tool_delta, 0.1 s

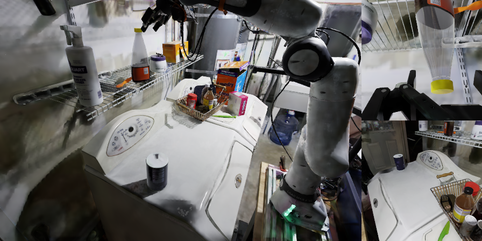R -137 69 867, -59 74 33, -50 -1 -86, 74. Camera 619, 3 52 85, 100 -5 0

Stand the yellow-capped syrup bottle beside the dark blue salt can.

R492503531500497499501
